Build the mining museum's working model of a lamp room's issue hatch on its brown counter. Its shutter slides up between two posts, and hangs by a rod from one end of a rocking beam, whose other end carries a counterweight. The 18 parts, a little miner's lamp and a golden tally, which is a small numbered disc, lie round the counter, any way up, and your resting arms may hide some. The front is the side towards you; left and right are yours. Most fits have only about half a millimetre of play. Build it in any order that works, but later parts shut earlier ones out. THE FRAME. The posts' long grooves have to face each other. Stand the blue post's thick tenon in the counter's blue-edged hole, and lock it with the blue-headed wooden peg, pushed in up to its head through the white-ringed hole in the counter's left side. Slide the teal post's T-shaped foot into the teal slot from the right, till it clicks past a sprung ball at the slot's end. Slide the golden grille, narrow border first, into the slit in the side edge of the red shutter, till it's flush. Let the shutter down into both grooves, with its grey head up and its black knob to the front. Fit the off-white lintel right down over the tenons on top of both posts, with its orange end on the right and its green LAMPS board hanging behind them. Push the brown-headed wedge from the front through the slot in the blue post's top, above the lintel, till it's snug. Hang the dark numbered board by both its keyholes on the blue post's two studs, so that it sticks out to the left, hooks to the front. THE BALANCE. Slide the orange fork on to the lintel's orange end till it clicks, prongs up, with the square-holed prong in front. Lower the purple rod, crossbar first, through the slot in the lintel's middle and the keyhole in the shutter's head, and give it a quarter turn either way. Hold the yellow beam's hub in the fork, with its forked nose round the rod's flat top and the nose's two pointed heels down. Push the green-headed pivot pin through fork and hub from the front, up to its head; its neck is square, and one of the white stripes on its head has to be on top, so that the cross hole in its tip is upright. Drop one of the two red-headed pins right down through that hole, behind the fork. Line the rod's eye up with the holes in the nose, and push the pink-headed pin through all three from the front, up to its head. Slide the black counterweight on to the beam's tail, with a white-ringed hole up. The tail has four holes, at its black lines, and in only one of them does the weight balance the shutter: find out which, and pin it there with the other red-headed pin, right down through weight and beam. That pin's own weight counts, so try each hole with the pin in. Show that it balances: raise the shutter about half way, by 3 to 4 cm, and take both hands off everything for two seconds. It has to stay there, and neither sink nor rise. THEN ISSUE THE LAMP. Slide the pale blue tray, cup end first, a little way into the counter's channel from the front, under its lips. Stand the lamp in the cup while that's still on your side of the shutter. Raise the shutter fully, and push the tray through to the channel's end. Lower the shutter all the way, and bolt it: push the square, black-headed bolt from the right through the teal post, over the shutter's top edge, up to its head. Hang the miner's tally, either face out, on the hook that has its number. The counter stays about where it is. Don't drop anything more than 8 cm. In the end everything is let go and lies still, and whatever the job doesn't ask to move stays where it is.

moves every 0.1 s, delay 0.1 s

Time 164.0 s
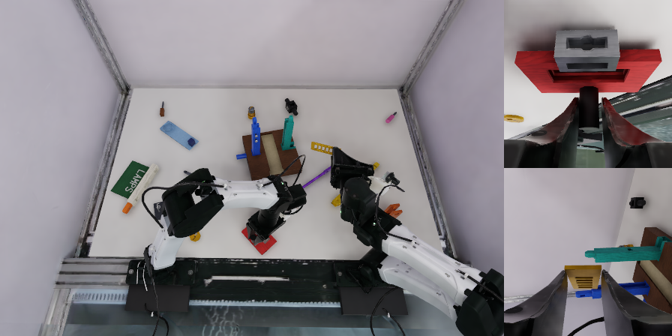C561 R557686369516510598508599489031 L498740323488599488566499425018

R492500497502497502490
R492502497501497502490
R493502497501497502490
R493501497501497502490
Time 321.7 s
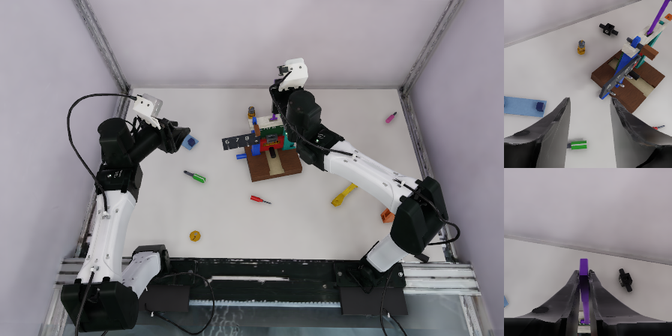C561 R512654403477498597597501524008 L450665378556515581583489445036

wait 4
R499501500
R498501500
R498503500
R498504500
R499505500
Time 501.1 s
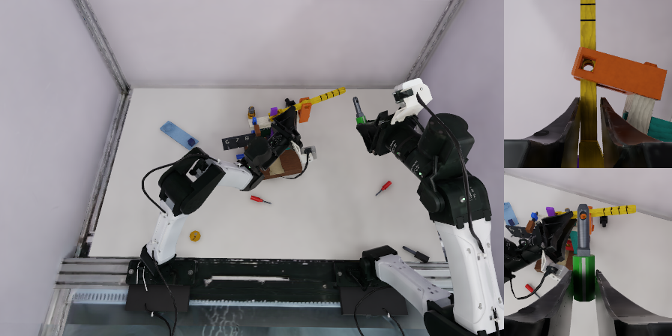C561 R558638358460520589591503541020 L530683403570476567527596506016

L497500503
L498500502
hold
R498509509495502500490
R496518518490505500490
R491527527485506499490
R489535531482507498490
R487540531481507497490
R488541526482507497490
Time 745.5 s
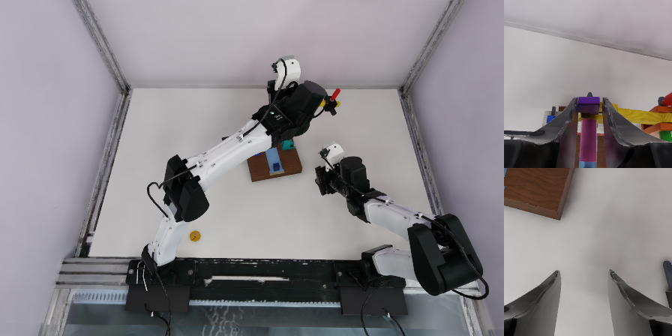C561 R555729372464556574588494547044 L512665405477523595597498524020

R533513488492482497500 L502520500498504495490
R531506493495482500500 L502522500497504496490
R532502499496484503500 L502524499496504497490
R518501497498486503500 L502520499496504497490
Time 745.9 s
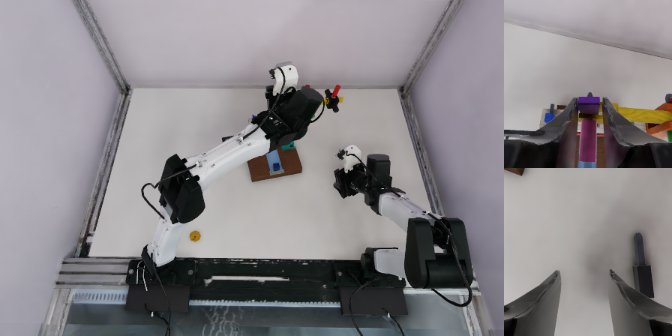C561 R570733370460564566584496554044 L511669405477522595597497525020

R516500496499488505500 L503520498496504498490
R515498495501490505500 L504519498496504498490
R520497498501493506500 L504520497496504499490
R520496499502495506500 L504519497496504499490
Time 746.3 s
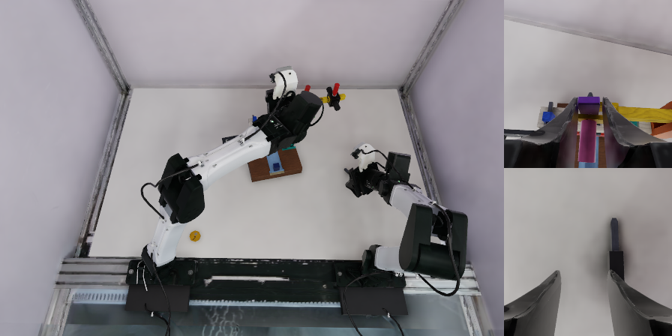C561 R580733370456564563581499558044 L511673405476523594597498525020

R512496498502495505500 L503518498496504499490
R507497497502495505500 L503518498496504500490
R505497498502496504500 L503517498496504500490
R504497499501497504500 L503517498495504500490
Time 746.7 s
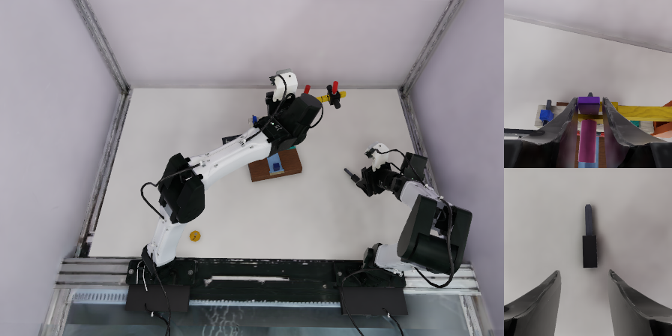C561 R588732371455561565582500557044 L511675405476523594597498525020

R502497499501497504500 L503516498495504501490
R501497499501497504500 L503516498495504501490
R498498498501497504500 L504519498495504502490
R496499498501497504500 L506522498495504502490
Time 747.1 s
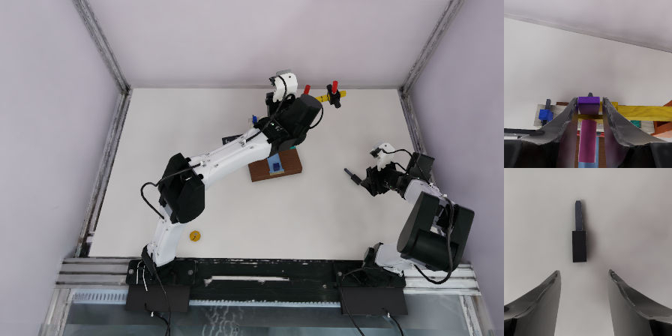C561 R590731371455561566582500557044 L511675405476523594597498525020

R494499498501497503500 L506523498494504502490
R493499498500497503500 L506523499494504502490
R493500498500497503500 L506522499494504502490
R493500498500497503500 L506522498494504502490
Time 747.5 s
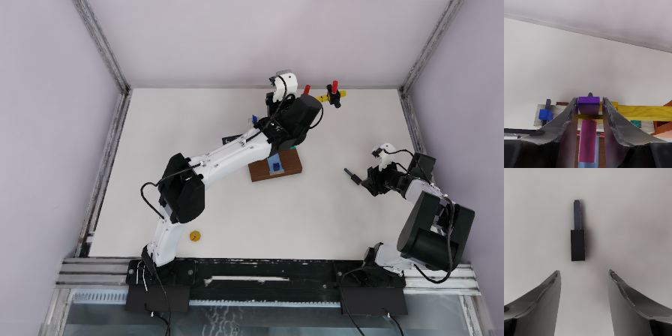C561 R591731371454560566582500557044 L511675405476523594597498525020

R494500499500497503500 L506522498494504502490
R495500499 L506522498494504502490
R497500499 L506522498494504502490
L505521498495503502490
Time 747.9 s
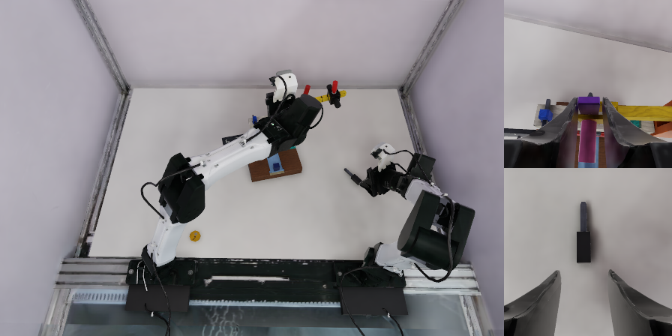C561 R589731370451559564581503559044 L511676405476523594597499525020

L504518498496503502490
L503512498497502502490
L502509499497502502490
L502506499498502502490
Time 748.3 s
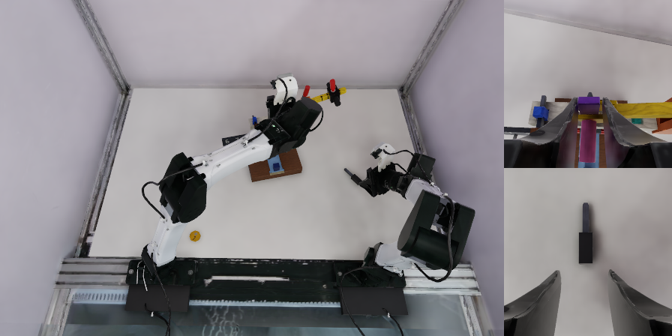C561 R589731370451559564581503559044 L512679405477525594597499524020

L502505499498502502490
L502505499498502502490
L501505499498502502490
L501505499498502502490
L501504499
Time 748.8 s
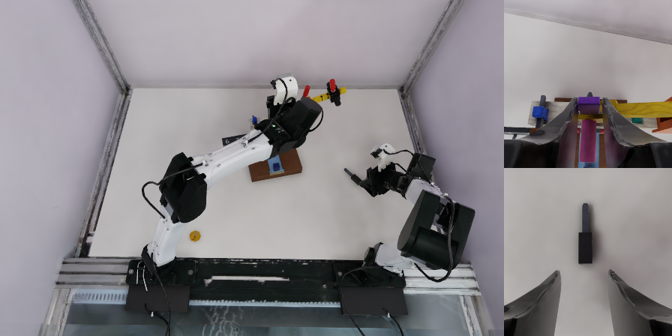C561 R589731370451559564581503559044 L512680405478526594597500523020

hold
hold
hold
hold
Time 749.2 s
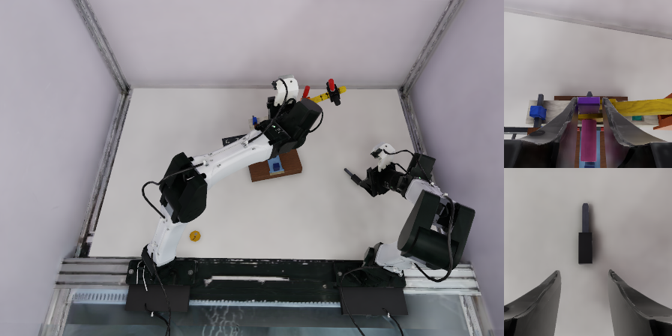C561 R589731370451559564581503559044 L512681405479527594598501522020

R499505510503501498500
R499509518505502497500
R499509518505502497500
R496514513502502498500
R495516507
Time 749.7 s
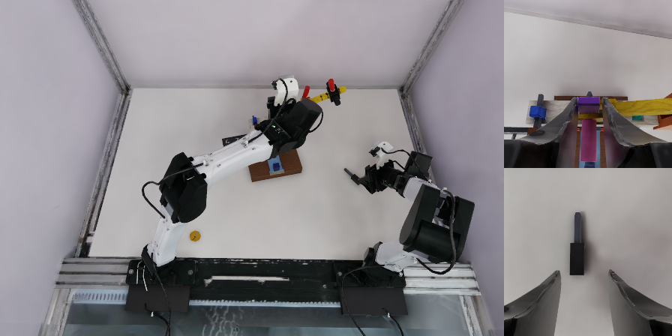C561 R589732375451557566580499560044 L512681405479527594598501522020

R494520504498502499500
R493520501497503500500
R496516499498503500500
R496513498498503500500
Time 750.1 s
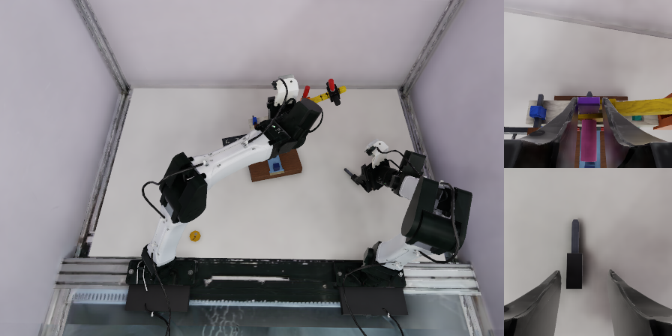C561 R587736377451557566580499560044 L512681405479527594598501522020

R496513496498502500500
R495515496497502500500
R494517494496501500500
R494517494496502500500
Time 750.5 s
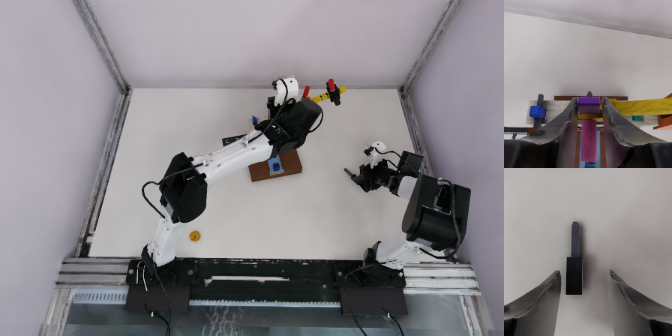C561 R586738378451557566580500560044 L512681405479527594598501522020

R495513494497502500500
R497510494497502499500
R498508495498502499500
R498508495498502499500
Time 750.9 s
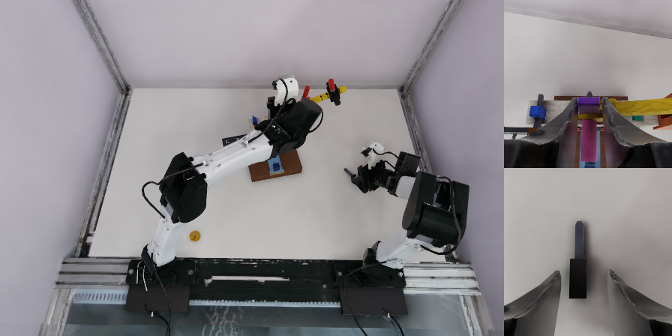C561 R586739378451558565580501560044 L512681405479527594598501522020

R498508495
R498508494
R499507495
R500505497
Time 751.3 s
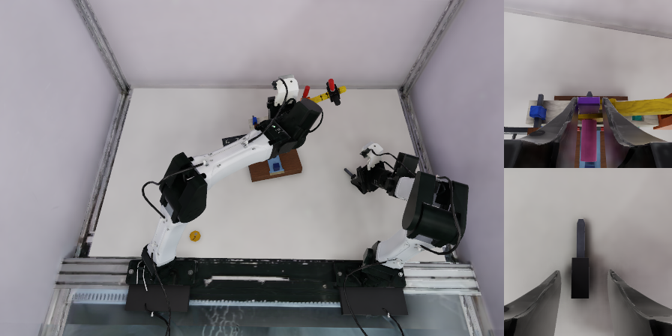C561 R585741376451559565580501559044 L512681405479527594598501522020

R500502499
hold
hold
hold
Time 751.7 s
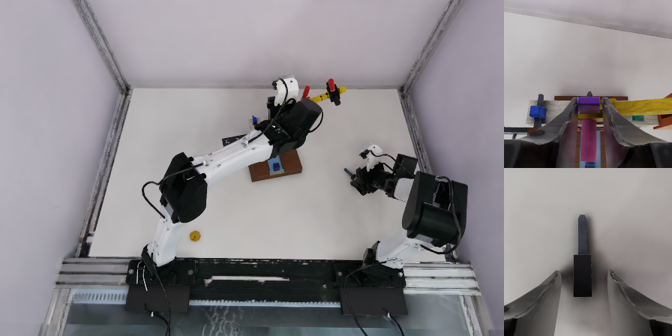C561 R585741376452559565581501559044 L512681405479527594598501522020

hold
hold
R500500500500500500460
R501500500500500499460
R501500500500500499470
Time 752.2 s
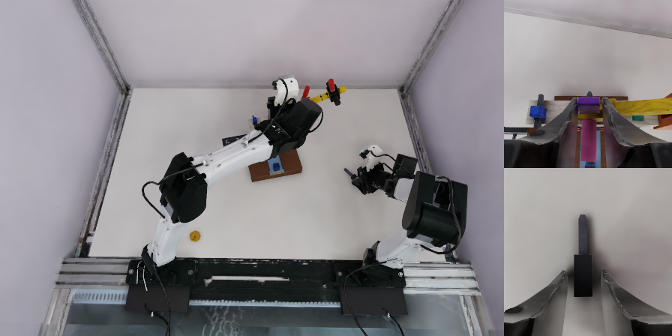C561 R585741376452559565581501559023 L512681405479527594598501522020

R500500500500500499486
R500500500500500499485
R500500500500500499485
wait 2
R499493498499499500490
R498486496
R498469508506495498490
R499454522514492496490
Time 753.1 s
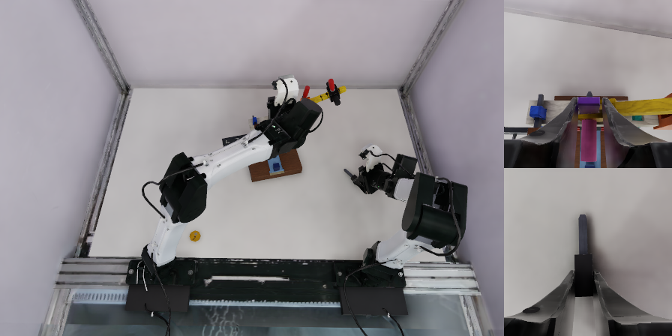C561 R585741375452560564581502559016 L512681405479527594598501522020

R497454536521488494490
R493461542524484494490
R487470540525481494490
R486475541526480494490
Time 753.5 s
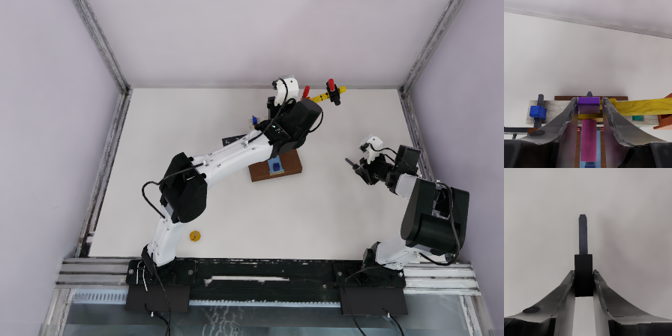C561 R584732382451554568576489564016 L512681405479527594598501522020

R486475542527480494490
R486472543529480494490
R484469542531479493490
R483469540532479493490
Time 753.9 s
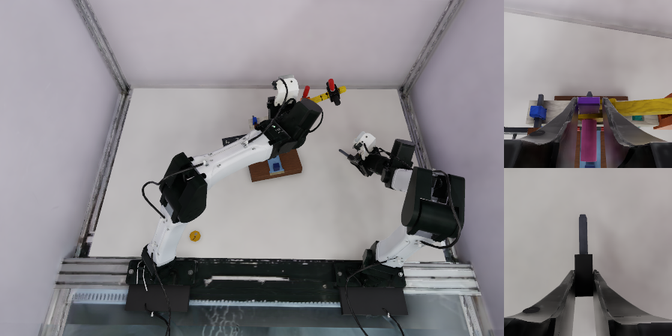C561 R581731391443545568564473572016 L512681405479527594598501522020

R482469537532479493490
R481470535532480493490
R481470532532480493490
R480470530532480493490
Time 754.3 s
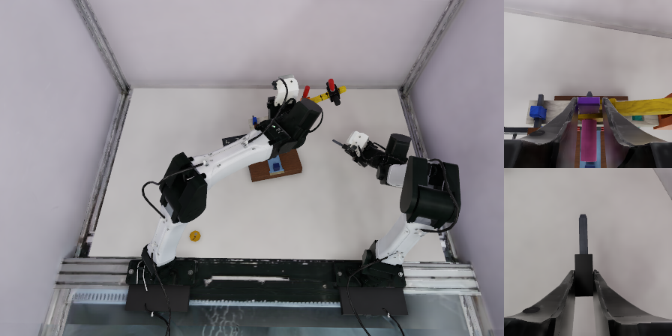C561 R576728399434534567549453573016 L512681405479527594598501522020

R479470527532480492490
R479471525532481492490
R478473521532481492490
R478475519532481493490
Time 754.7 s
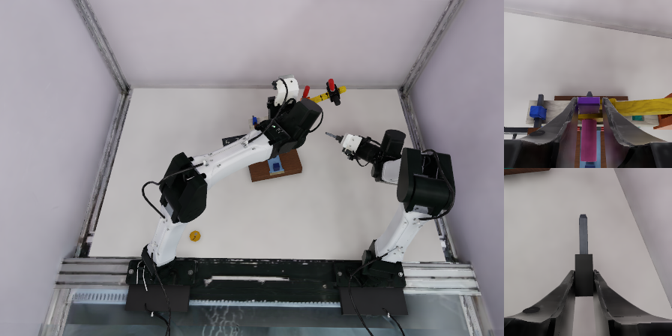C561 R571724406426524563534433566016 L512681405479527594598501522020

R478477516532482493490
R478477513532482493490
R477478510532482493490
R477478508532482493490
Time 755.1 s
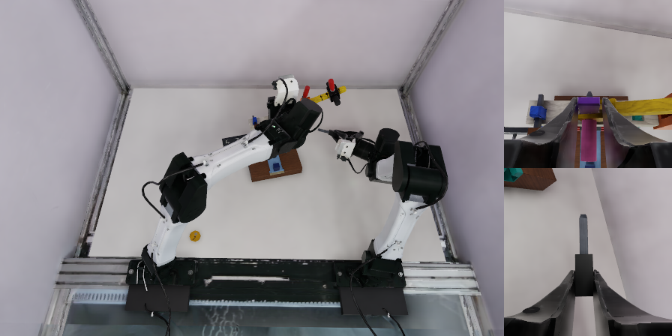C561 R564722410417514554519416551016 L512681405479527594598501522020

R478481506532483493490
R478483503532484493490
R478485500532484493490
R479486499532484493490
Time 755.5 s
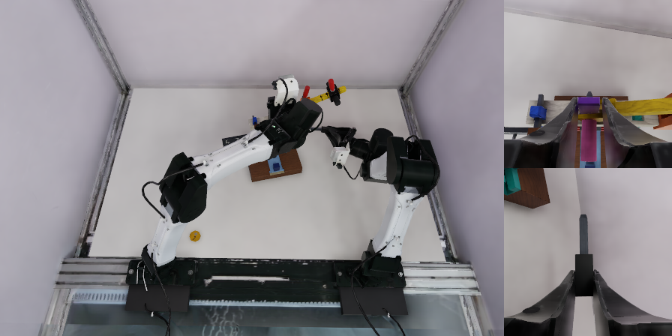C561 R557721411411507544508405530016 L512681405479527594598501522020

R479490499529486494490
R481493499526489495490
R484496498520492496490
R487496498515494497490
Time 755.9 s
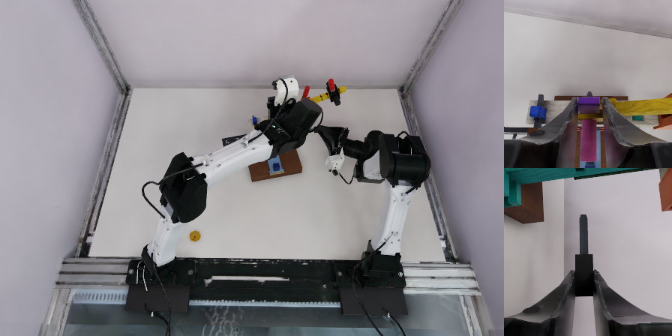C561 R552721411407503536502401512016 L512681405479527594598501521020

R490494499511496498490
R492495500508497499490
R492498500505497499490
R492501500503498499490
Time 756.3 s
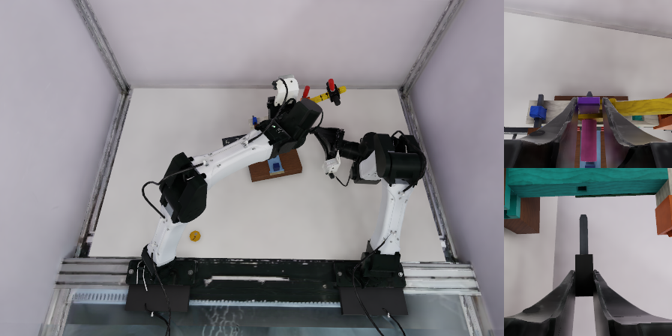C561 R548720409405502532500400504016 L512681405479527594598501521020

R492502500502498499490
R495502501
R498502502
R501502502
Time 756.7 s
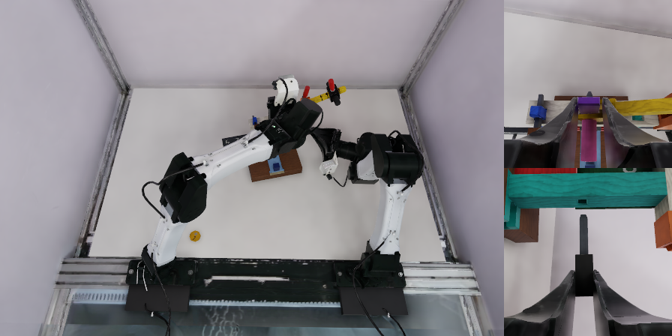C561 R545720409405501530499400501016 L512681405479527594598501521020

R501502503
R501502503
R501502503
R501502503
R501502503
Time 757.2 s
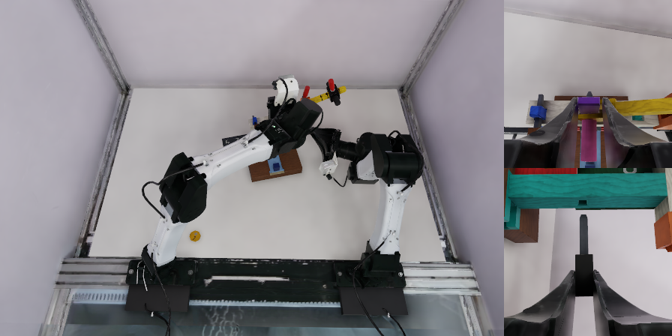C561 R545720409405502530499400501016 L512681405479527594598501521020

R501502502
hold
hold
hold
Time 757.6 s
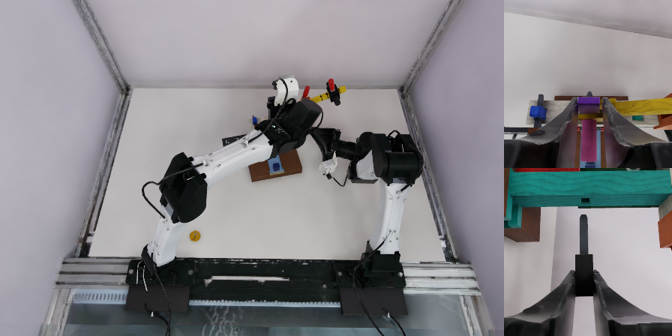C561 R545720409405502530499400501016 L512681405479527594598501521020

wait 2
R497499499
R495499498
R493499498501500501490
R492499497
R493499497
R497498498
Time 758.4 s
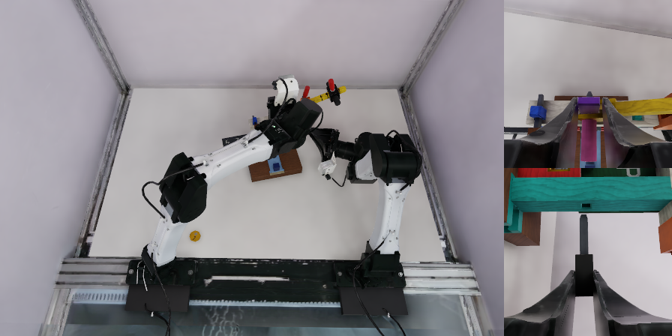C561 R544721409404502529499400501016 L512681405479527594598501521020

R500498500
hold
hold
hold
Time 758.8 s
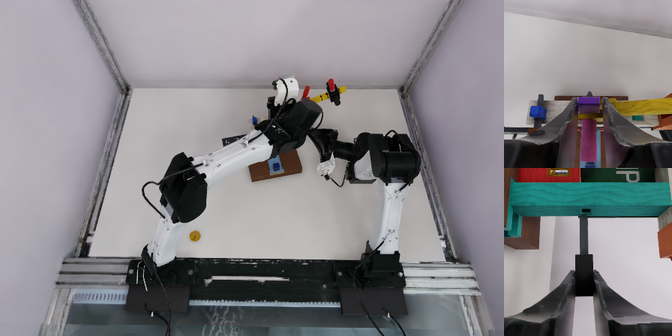C561 R543720409404501528499400500016 L512681405479527594598501521020

hold
hold
hold
R500502498
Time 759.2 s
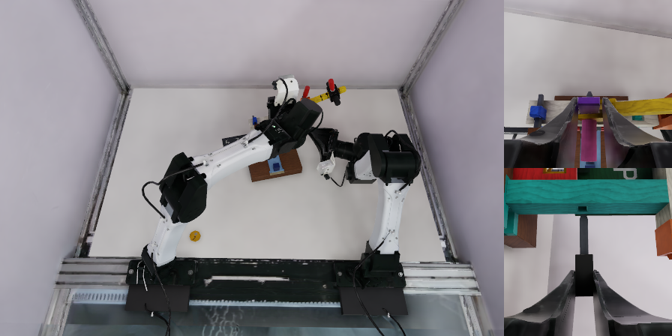C561 R543720409404501529499400500016 L512681405479527594598501521020

R500502498
R499501498
hold
hold
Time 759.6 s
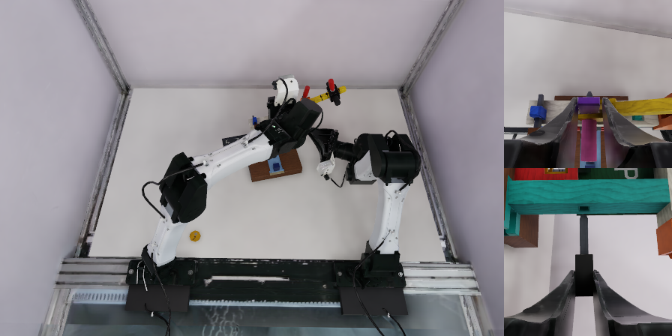C561 R543720409405501530499400500016 L512681405479527594598501521020

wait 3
R498499500
R497499500
R496499500
R497499500
R497499500
R498499500
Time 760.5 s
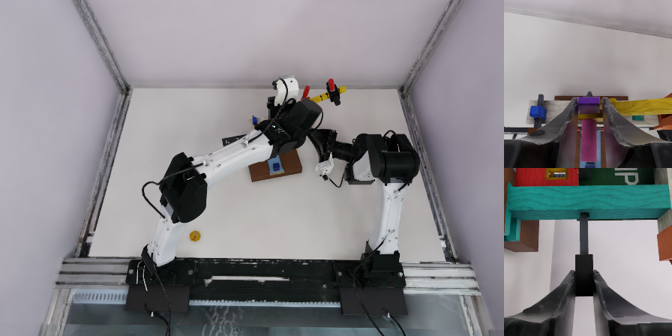C561 R542720408404501529500400501016 L512681405479527594598501521020

R498499500
hold
R500498501
R501498501
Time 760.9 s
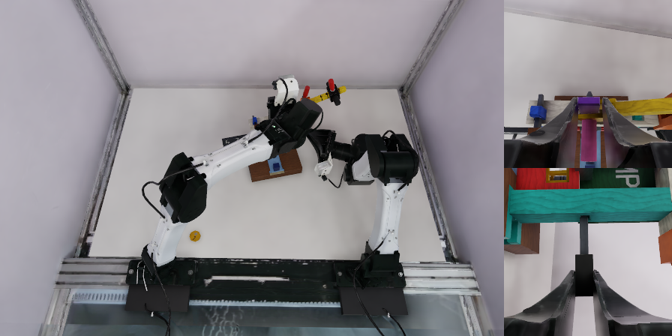C561 R541720408404501530500400501016 L512681405479527594598501521020

R501498501
R500498500
R500498500
R501498500
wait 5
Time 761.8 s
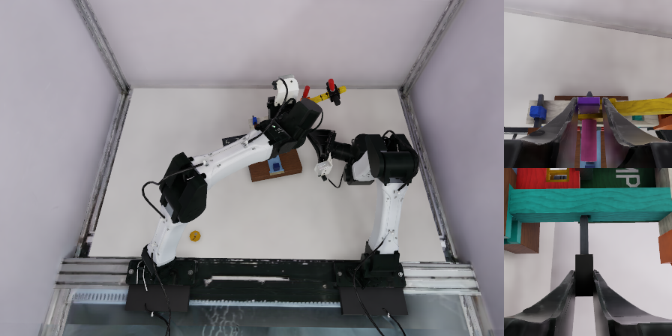C561 R542720408405501530499400501016 L512681405479527594598501521020

hold
hold
hold
hold
hold
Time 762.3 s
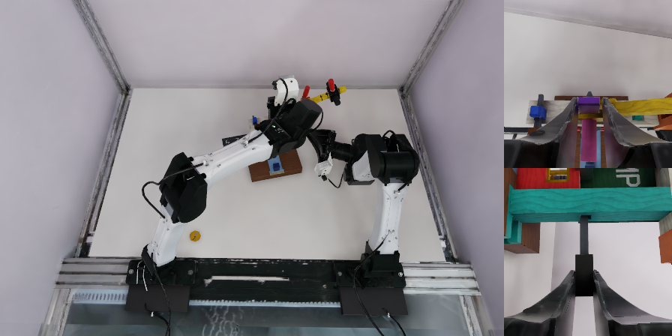C561 R542720408405501530499400501016 L512681405479527594598501521020

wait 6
R498499500500500500490
R497499500
R496498500499501499490
R496498500
R493499500
R491500500
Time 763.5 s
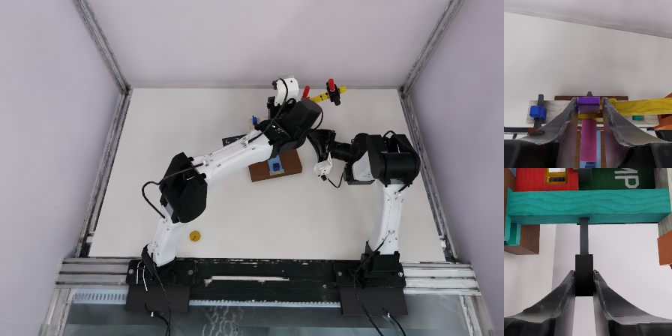C561 R541720408405502530499400503016 L512681405479527594598501521020

R491500500
R491500499
R492500499
R493500500
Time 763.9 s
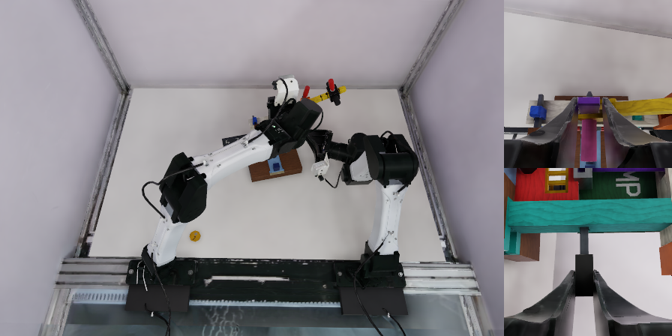C561 R538720407405502530499400503016 L512681405479527594598501521020

R492500499
R491500499
R492500499
R492500499
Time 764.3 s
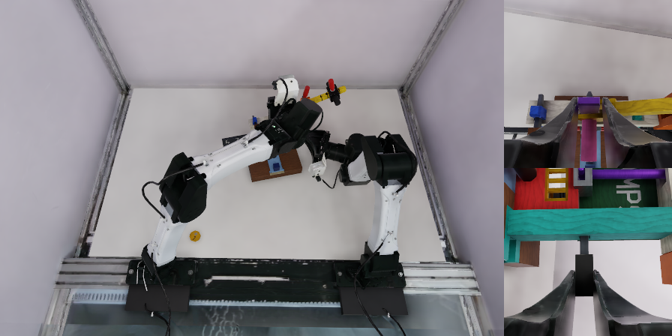C561 R536720407405502530498400503016 L512681405479527594598501521020

R491500499
R493500500
R492500499
R492500499
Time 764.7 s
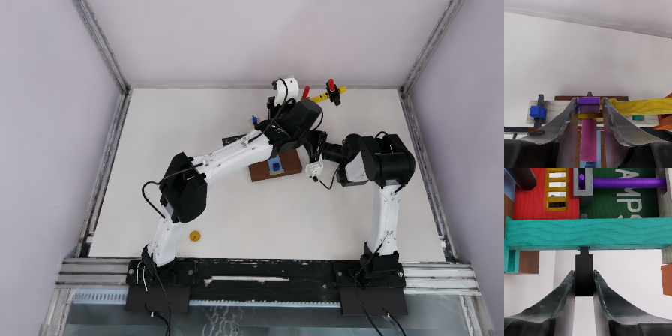C561 R534720406405502530498400503016 L512681405479527594598501521020

R493500499
R493500499
R494500498501499500490
R496500499
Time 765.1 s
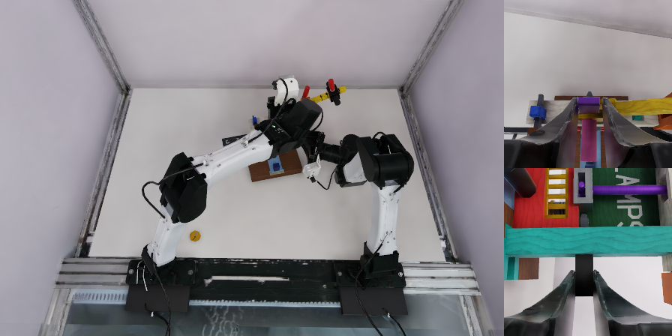C561 R532720406405502530498400503016 L512681405479527594598501521020

R496500499
R496500499
R496500499
R496500499
R496500499
R496500499
R496500499
R496500499
R497500499
R497500499
R497500500
R497500500
R498500499
R498500500
R499500500500500500523 L500500500500500500524
R500500500500501501523 L500500500500500500524
R501500500500501501522 L500500500500500500522
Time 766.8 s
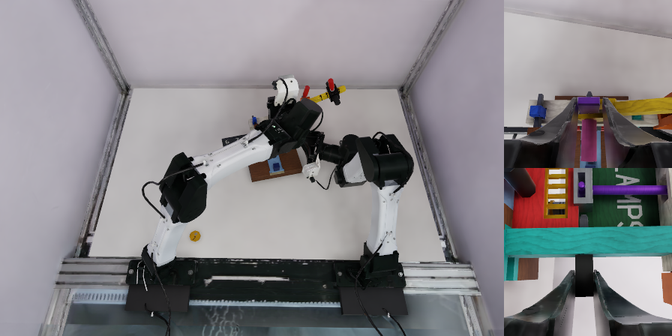C561 R530720405404502529498400502036 L512681405479527594598502522041

R507501503
R512503505498503500500
R512504505497503500500
R512505505497503500500
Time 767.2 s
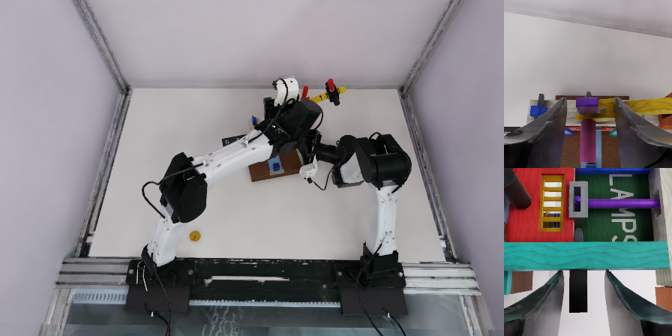C561 R529719405404501529499400500038 L512681405479527594598502522043

R510505504497502500500
R509505503497502500500
R508504503497502500500
R504504502497501500500
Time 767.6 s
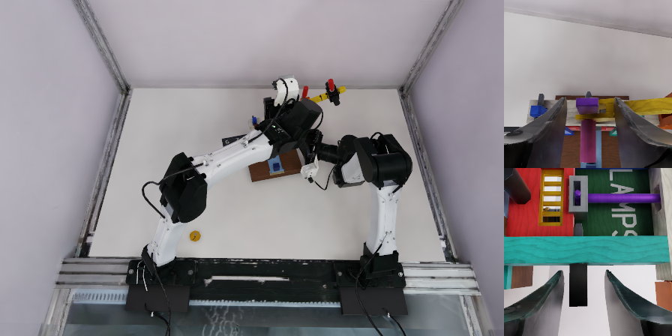C561 R530719406405501530499400500038 L512681405479527594598502522043

R501504500
R499504499
R499503499
R499503499
